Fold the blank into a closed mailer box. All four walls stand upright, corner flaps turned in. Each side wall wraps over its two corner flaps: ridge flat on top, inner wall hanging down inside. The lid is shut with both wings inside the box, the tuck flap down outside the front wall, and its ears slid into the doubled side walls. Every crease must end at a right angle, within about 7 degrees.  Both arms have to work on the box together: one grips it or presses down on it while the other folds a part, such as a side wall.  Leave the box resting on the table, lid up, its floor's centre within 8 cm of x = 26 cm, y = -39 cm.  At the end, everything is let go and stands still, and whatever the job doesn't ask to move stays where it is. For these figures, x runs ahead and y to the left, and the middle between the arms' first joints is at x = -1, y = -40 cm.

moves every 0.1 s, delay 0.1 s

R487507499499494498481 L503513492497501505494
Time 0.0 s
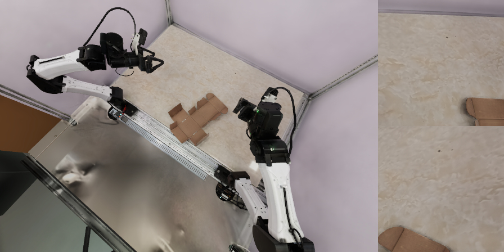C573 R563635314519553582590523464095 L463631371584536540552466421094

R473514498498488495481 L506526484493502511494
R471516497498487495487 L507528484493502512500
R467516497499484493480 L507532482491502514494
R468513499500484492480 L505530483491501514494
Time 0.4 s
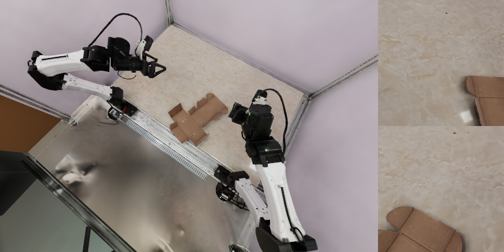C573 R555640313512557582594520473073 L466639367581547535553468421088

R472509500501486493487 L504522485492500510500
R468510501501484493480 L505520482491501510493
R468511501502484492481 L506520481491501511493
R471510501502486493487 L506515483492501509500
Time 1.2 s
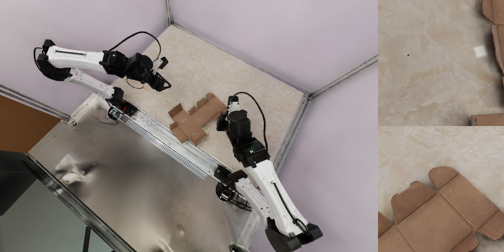C573 R535650311493561579600507504020 L469661357563574524559474424071

R466515501501483493480 L509521475489503511493
R470512502502485494491 L509516478490503509500
R478506502502489496500 L509519477489503510494
R491500504503495498500 L508517478490502510494
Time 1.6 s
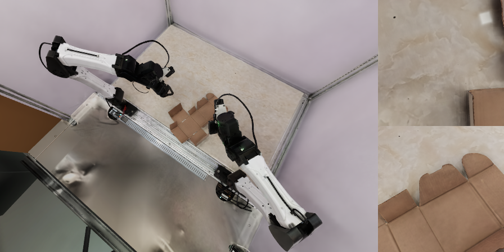C573 R526656310484564576598501519000 L471670351553584516561476425063

R496496505503498500500 L509516478490503509500
R497496504503499500500 L507509482492502506500
R497496504 L505507485493502505493
R497497504 L505503486493501504493
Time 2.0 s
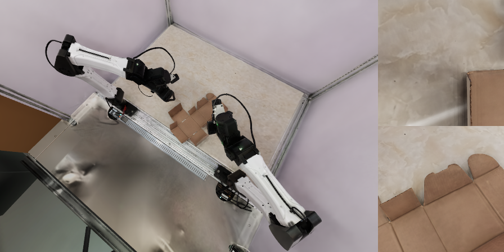C573 R525656310483563576598500521000 L472677347543590509563477426058

R498497503 L506504486494502504500
R499498502 L505504486494502504500
L504503488495502504500
L505500489495501503500
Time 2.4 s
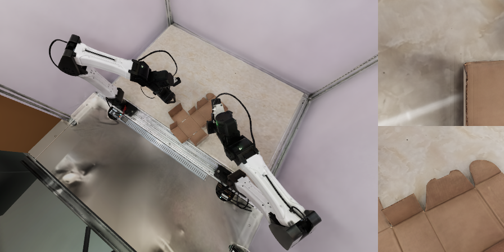C573 R524655311483562577598500522000 L473681344539592505563477426052

L505500489496501503500
L504500489496501503500
L503500490496501503500
L503497492497501501500
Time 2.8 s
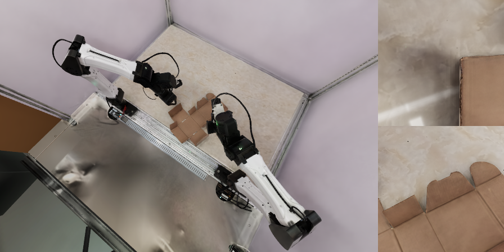C573 R524655311482561577597500522000 L474683342535594502564478426052

L503495494
L502493495
L502493495
L503493495
L503493495
L502494495
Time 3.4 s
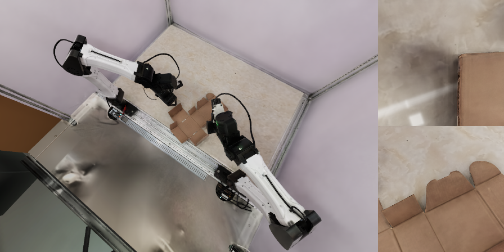C573 R524655311483561577598500522000 L474684341534594501564477426052

L501496497
hold
hold
hold
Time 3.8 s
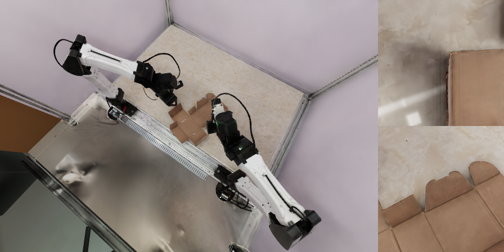C573 R524655311483561577598500522000 L474682340535594500563476426052

hold
hold
L503511496499500500491
L504520493499500499491
L506527491499500499494
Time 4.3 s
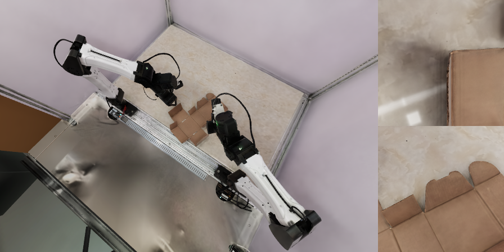C573 R524655311483561577598500522000 L475683340535594499563476426046

L504529491
L503527494499500500490
L503522496499499499490
L503520498500499499494
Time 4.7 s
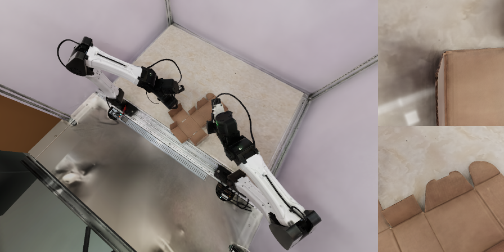C573 R524655311483561577598500522000 L476689337535594498563476426037

L501520498
L500519498
L499519499
L499518499
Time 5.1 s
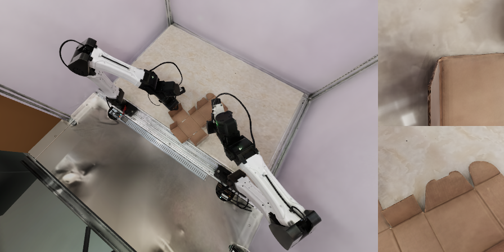C573 R524655311483561577598500522000 L477692336535594498563475427034

L498517499
L498514500
L497512501
L496510502501500500483
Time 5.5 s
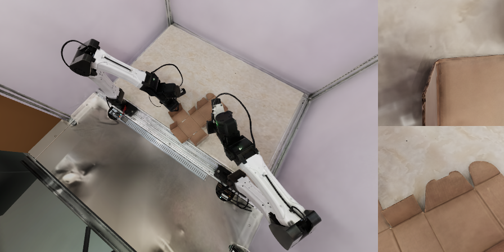C573 R524655311483561577598500522000 L478694336536593498563474427034

L496510502501500501483
L495510502501500501490
L495510502
L495509502
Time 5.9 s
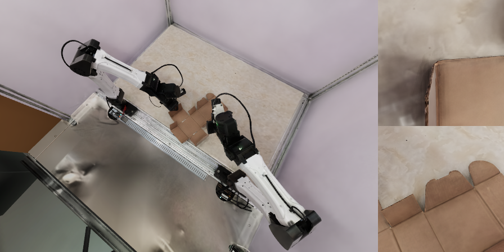C573 R524656311483562577598500522000 L478695336536593498563474427017

L497506502
L500502501501500500483
L501500501500500500483
L501500501500500500493
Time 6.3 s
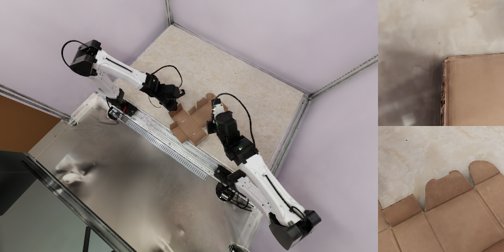C573 R524656311483562577598500522000 L477697336535594498563474427004

hold
hold
hold
hold
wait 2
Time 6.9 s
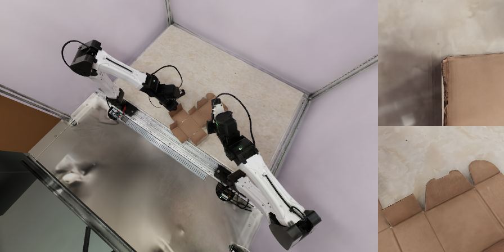C573 R524656311483562577598500522000 L477697336535594498563474427001

hold
L502499514500498500500
L505499529500496500500
L505499530500496500500
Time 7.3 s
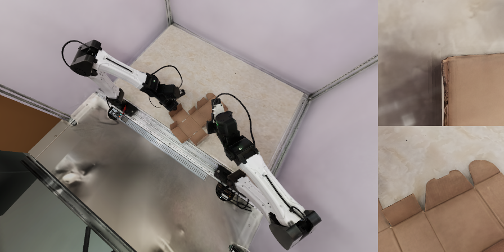C573 R524656311483562577598500522000 L477697337535594498564475427001

L506499536500495500500
L507497531500497499500
L509495531500497499500
L508495522
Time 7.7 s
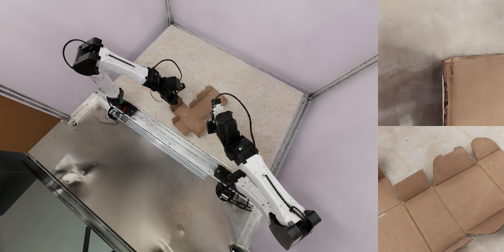C573 R524656311483562577598500522000 L478698347534594500569475432001

L507496519
L506496516501500499500
L505495518
L506495518501499499500
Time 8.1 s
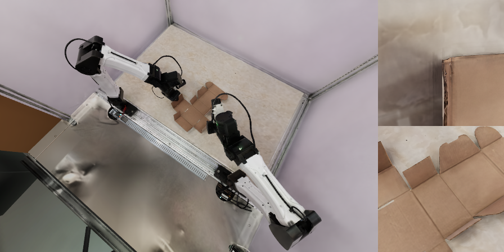C573 R524656311483562577598500522000 L479698353535594501570475434001

L505495515
L506495514501499499500
L505495513
L505495513500499499500
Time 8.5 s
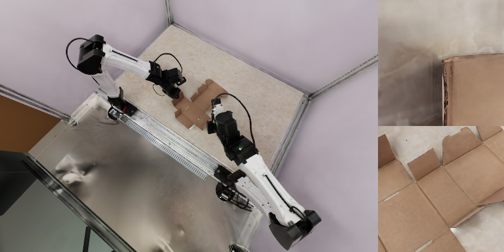C573 R524656311483562577598500522000 L480698356535594501571475435001

L504495512
L504496508
L504496505
L504496504
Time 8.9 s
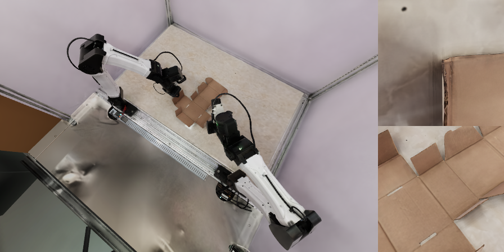C573 R524656311483562577598500522000 L480698359535594502572474436001

L504496504
L504496504
L503496504
L503496503
L502497502
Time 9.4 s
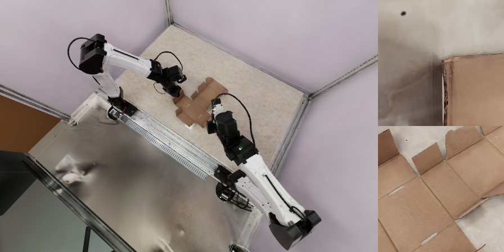C573 R524656311483562577598500522000 L481698359535594502572475436001

L502497501
L501498500
hold
hold
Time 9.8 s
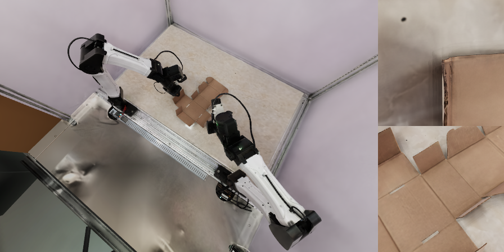C573 R524656311483562577598500522000 L481697360535594502572475435001

hold
L500499500500500500514
L500499500500500500514
L500499500500500500512
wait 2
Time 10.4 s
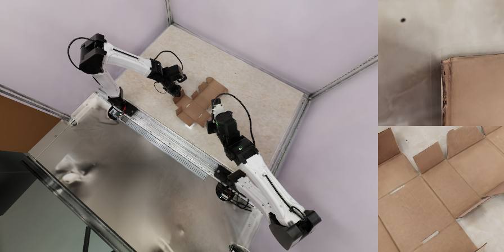C573 R524656311483562577598500522000 L481697360535594502572474435014

hold
L500499500500500500515
L500499500500500500515
L500499500500500500509
hold
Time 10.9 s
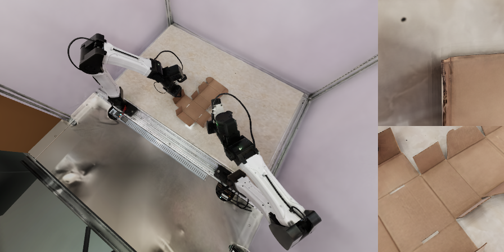C573 R524656311483562577598500522000 L481697360535594502572475435028

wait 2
L496477504
L492455508
L506458514501499497507
L521470516502499494507
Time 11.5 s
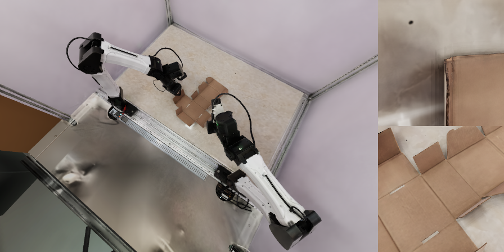C573 R524656311483562577598500522000 L481691362535594503572475436030

L525494513502499495505
L529511513502499497508
L535514516502499495507
L539507517503498493500
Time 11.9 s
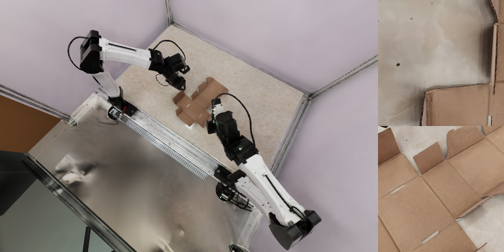C573 R524656311483562577598500522000 L488686366539592505572472437040

L545502520504498490508
L545500519505498489508
L543501519505498490505
L532502515504498492500
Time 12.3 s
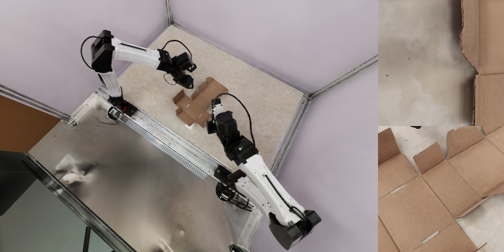C573 R524656311483562577598500522000 L500688371545589507571469437050

L527501514504498493507
L524501512503498494507
L524501512503498494505
L522502511503498495500
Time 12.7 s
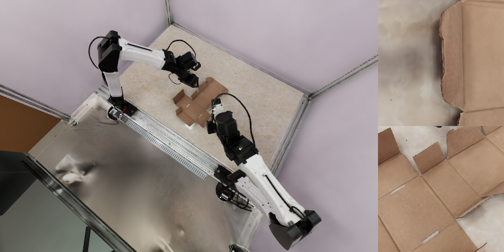C573 R524656311483562577598500522000 L507688373549587509571466438056

L518502510503498495500
L517501509503498496500
L516501509503498496500
L516501509503499496500
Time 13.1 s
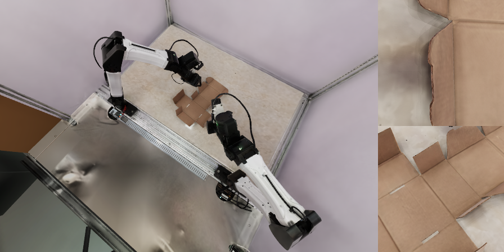C573 R524656311483562577598500522000 L511689375551585510570466438057

L515502509503498496500
L512502508502499496500
L510502507502499497500
L508501505502499497500
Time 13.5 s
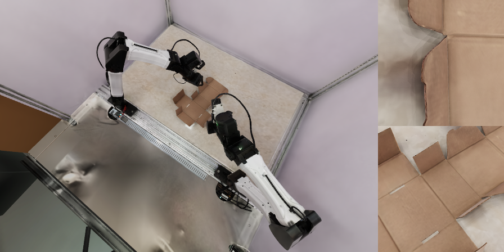C573 R524656311483562577598500522000 L513689376552585511570465438057

L508501504502499497500
L507501503502499498500
L507501503
L506502503
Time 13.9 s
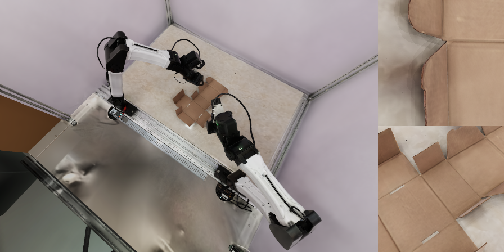C573 R524656311483562577598500522000 L514689377553584512570465438057

L504501502
L502500500
hold
hold
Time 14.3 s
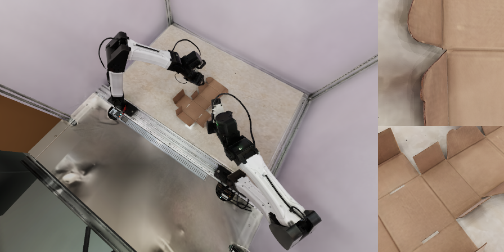C573 R524656311483562577598500522000 L515690378554583513570465438057

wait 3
L506511499
L511521500
L511522501
L512523501
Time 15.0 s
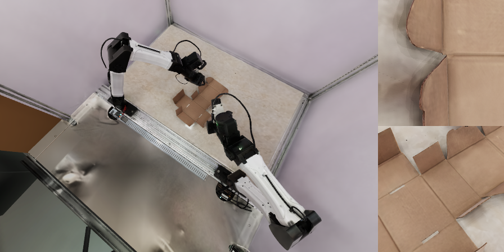C573 R524656311483562577598500522000 L517693379554583514570465438057

L512517501
L514512501
L514511500
L509508499
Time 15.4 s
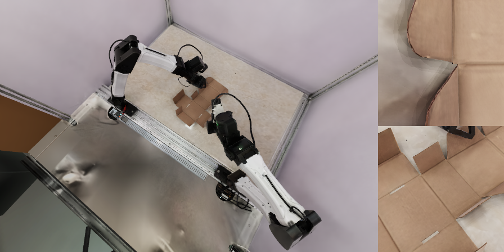C573 R524656311483562577598500522000 L519699379553584514571466438057

L508504497503500502489
L508501495507500506489
L508500493510500510481
L503504491511500515488
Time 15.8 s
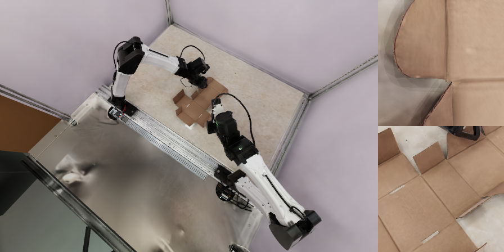C573 R524656311483562577598500522000 L523700379553583517571468437044

L495510493512500519480
L490513496513499521487
L487514499513499521480
L486513499514500522488
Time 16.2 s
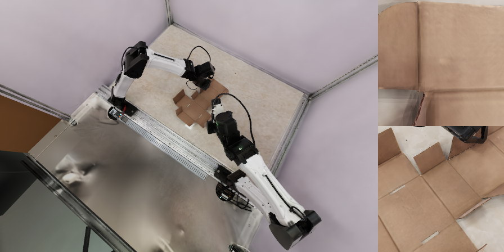C573 R524656311483562577598500522000 L527699377544586527573482434020

L485510499510500518483
L484508500507500514490
L483507500504500510500
L484507501502500508500
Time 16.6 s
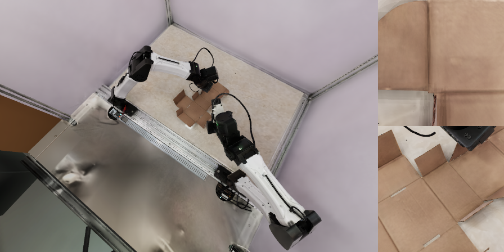C573 R524656311483562577598500522000 L527700377535587534575496434001

L486507500501501507500
L486507500501501507500
L487507500501501507500
L488507500501500506500
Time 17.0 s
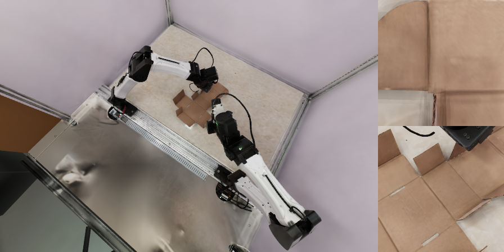C573 R524656311483562577598500522000 L527700377534587535575498434001

L489506499500500505500
L490506499499500505500
L491506499499500504500
L492506498499500504500
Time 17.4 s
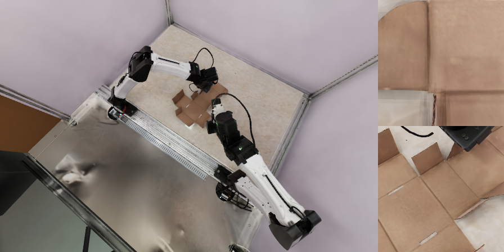C573 R524656311483562577598500522000 L526700377533587537575500433001

L492506498499500504500
L493506498499500504500
L493506498498500503500
L494506497498500503500
L494506497498501503521
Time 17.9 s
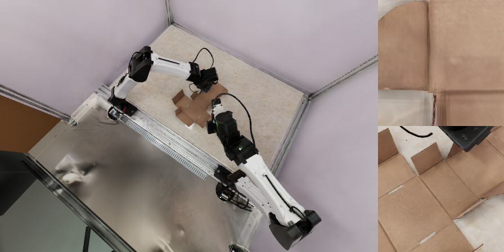C573 R524656311483562577598500522000 L526700377533587537575501433001

L494505497498501503521
L496504498498500502517
L512495500500500494500
L519492501500500491500
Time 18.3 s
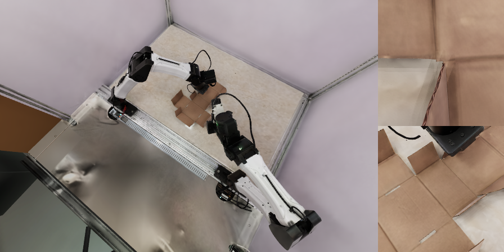C573 R524656311483562577598500522000 L519704376522591535574508433021

L520491502501500491500
L518492502501500491521
L516492502501500492521
L514493502501500494513
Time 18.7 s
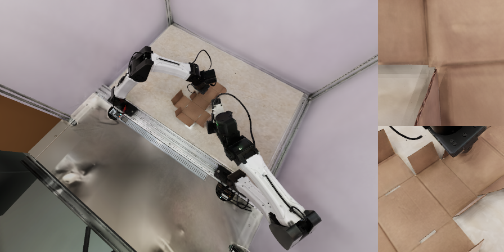C573 R524656311483562577598500522000 L521704376525590535574505433035

L509495501501500496500
L505496501
L503498501
L499489498
